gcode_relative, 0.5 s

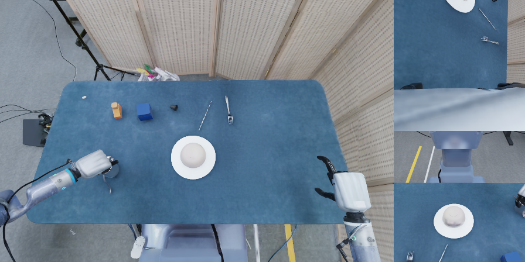R 336 -413 232, 48 44 -76, 81 10 57, 100, tips -22 73 131, -29 161 130, -29 79 78, -42 81 65, -57 77 56. L 370 364 61, -5 -1 -100, 56 -83 -2, 68, tips 14 80 127, 30 138 145, 31 72 91, 42 74 73, 59 72 65. Camera 226 -25 849, 38 2 -93, 3 -100 -1

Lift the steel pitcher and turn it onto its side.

T1 G91 G1 X3.0 Y10.8 Z-1.0 A1.6 B1.5 C0.1 S100.0
T2 G91 G1 X-1.3 Y-0.1 Z8.7 A-0.1 B0.6 C0.1 S23.4
